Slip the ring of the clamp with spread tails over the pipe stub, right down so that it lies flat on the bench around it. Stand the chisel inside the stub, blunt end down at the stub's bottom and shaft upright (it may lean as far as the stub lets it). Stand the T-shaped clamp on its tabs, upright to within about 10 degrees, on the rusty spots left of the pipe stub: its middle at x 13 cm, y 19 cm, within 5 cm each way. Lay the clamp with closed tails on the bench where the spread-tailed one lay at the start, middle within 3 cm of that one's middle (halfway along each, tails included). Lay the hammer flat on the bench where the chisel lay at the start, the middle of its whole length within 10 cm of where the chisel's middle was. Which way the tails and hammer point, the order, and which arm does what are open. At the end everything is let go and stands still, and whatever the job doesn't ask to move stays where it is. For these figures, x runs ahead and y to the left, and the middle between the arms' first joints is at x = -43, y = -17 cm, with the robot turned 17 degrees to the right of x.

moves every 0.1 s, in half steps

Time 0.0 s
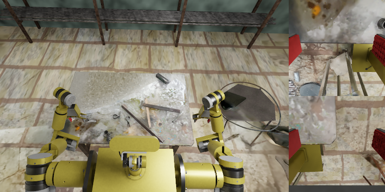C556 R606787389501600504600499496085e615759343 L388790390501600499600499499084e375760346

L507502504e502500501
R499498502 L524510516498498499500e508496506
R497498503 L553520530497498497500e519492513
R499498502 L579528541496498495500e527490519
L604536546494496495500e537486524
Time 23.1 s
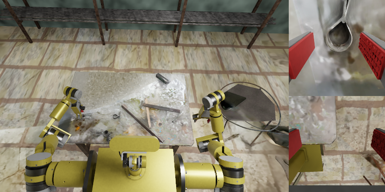C556 R606787389501600504600500496084e615759343 L376836426501600501510501401058e362749351

L499524498
L500520500
L500516500
L500508500500500500460
L500502500500500500460
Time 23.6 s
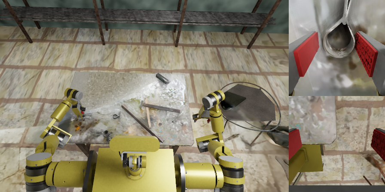C556 R606787389501600504600500496084e615759343 L376840426501600501510501401042e363750351

L500500500500500500460
L500500500500500500464
L500500500500500500464
L500500500500500500464
L500488500
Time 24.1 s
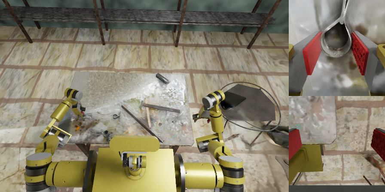C556 R606787389501600504600500496084e615759343 L376839426501600500510500401037e363750351

L502476499
L502472499
L498474501
L499476502
L499474502
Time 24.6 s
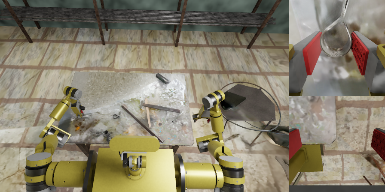C556 R606787389501600504600500496084e615759343 L376834425500600500510500400037e362749351

L500472500
L500472500
L500472500
L501474502
L499486502
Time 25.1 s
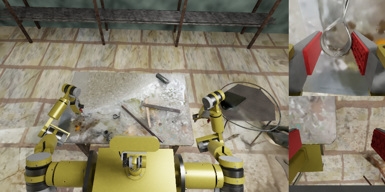C556 R606787389501600504600500496084e615759343 L376827425500600500510500400037e361747352

hold
hold
hold
L527506500499500498490e512502505
L598520499497502497490e545506518
L684530494493504496490e590506535
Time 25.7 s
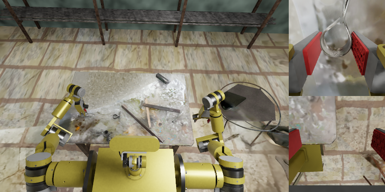C556 R606787389501600504600500496084e615759343 L390829425502600498510498401037e368747354

L746526483493508498490e628500542
L774510473498510499490e648490538
L767494462501510502490e651480529
L742478457505510503490e646470518
L689470463507508502490e615470507
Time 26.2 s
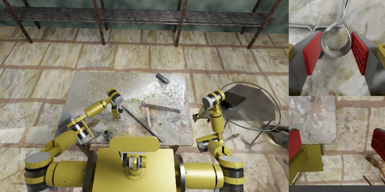C556 R606787389501600504600500496084e615759343 L456829416501600498504498400037e402744362

L612478476507506502490e570478502
L543490491e525490501
L508498498
hold
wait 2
L500510500
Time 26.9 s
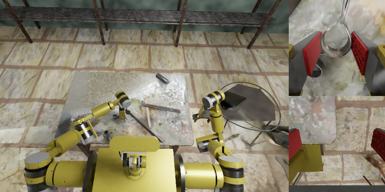C556 R606787389501600504600500496084e615759343 L466827414500600500502500400037e410741362

L498520501
L498524501
L500524500
L500522500
L500524500
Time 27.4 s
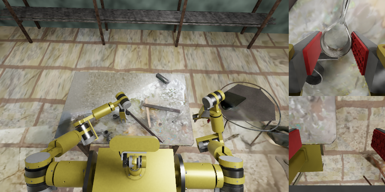C556 R606787389501600504600500496084e615759343 L465833415500600501502501400037e411742361

L500524500e514512490
L499524498498498501490e515512489
L503522495
L502518499
L500516500
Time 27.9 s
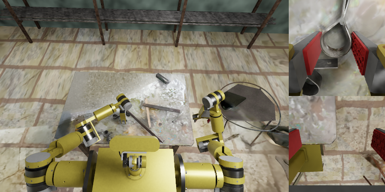C556 R606787389501600504600500496084e615759343 L465838415500600500503500400037e414744359

L500510500
L499506498500500500521
L500502500500500500521
L500502500500500500520
L500500500500500500509
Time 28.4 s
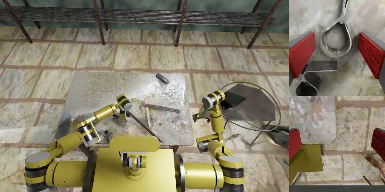C556 R606787389501600504600500496084e615759343 L465840414500600500503500400055e414744359

hold
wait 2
L502488499
L502476499
L500472500
L500476500
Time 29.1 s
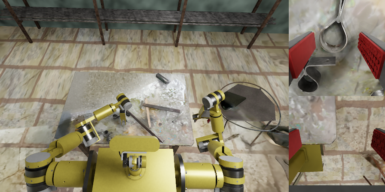C556 R606787389501600504600500496084e615759343 L465836414500600500503500400056e413744360

L501476502
L500472500
L501472502
L501476502
L500488500
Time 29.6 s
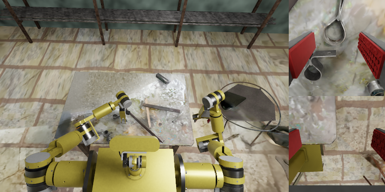C556 R606787389501600504600500496084e615759343 L465829414500600500503500400056e412743361

hold
hold
hold
L500500500499500496500e494504500
L496502501496502487500e482514495
L489504505493502477500e467526489
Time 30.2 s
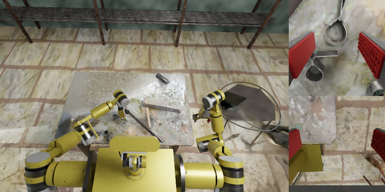C556 R606787389501600504600500496084e615759343 L465829415506600498501498400056e409745360

L477502513491500469500e457534484
L464498526494498466500e450538480
L448496535500494465500e446542473
L435494539505492467500e446542468
L428494539508492472500e451538469
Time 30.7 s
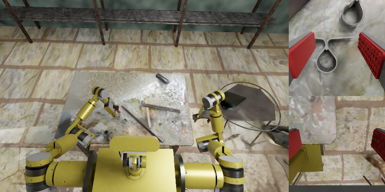C556 R606787389501600504600500496084e615759343 L452828423536593498502497400056e397754354

L435494534509492481500e463528476
L456496522507494489500e478516484
L480498508e489508493
L494500502
hold
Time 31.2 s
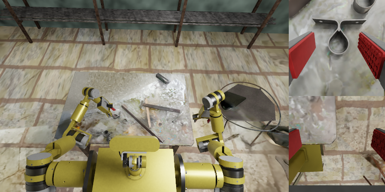C556 R606787389501600504600500496084e615759343 L445827426542591503505500400056e392758351

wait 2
L500510500
L499522496499502498500
L499526496498504499500
L499524496
L499522496
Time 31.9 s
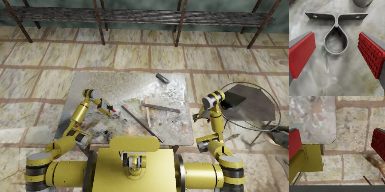C556 R606787389501600504600500496084e615759343 L445832426543590501504499400056e392758351

L500522500
L500522500
L500518500
L500518500
L500516500e487500500
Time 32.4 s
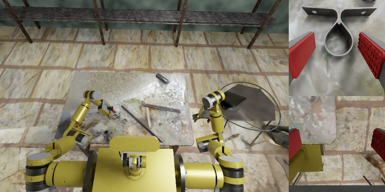C556 R606787389501600504600500496084e615759343 L445837426543590502504500400056e392758351

L499514498e487500500
L496508499500500500460
L498500501500500500460
L500500500500500500460
L500500500500500500463
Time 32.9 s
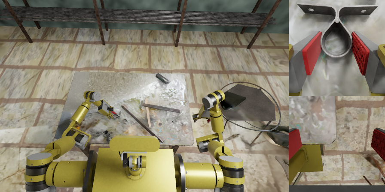C556 R606787389501600504600500496084e615759343 L445839426543590501504500400038e391758351

L500500500500500500463
L500500500500500500463
L500488500
L500476500
L501472502
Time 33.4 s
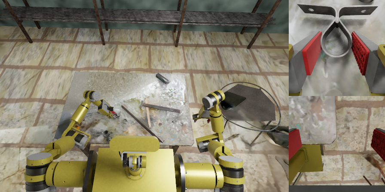C556 R606787389501600504600500496084e615759343 L445836425543590501504499400038e391758351

L501478502
L501478502
L500474500
L501472502
L501478502
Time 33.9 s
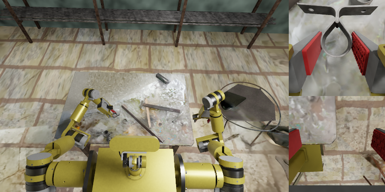C556 R606787389501600504600500496084e615759343 L445830425543590501504499400038e390757351

L501490502
L500498500
hold
hold
L485502492499504509490e503498503
L447502478496508535490e512486513
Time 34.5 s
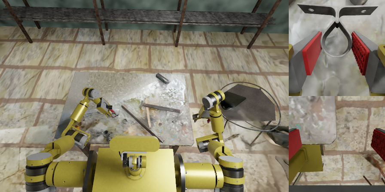C556 R606787389501600504600500496084e615759343 L441830424536593499502498400038e391756352

L400486474495510564490e523472527
L366450485498508582490e531460534
L359410503505502586490e533458534
L383392513512496574490e529462527
L431418513512496545490e517478516
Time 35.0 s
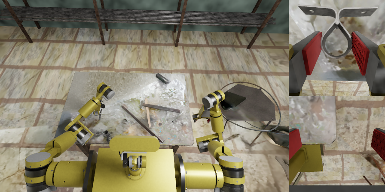C556 R606787389501600504600500496084e615759343 L409813422469595500502501400038e398748359

L475466508505500517490e506492505
L496494501
hold
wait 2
L473520481497496511490e500512492
L405562435491490547490e500542473
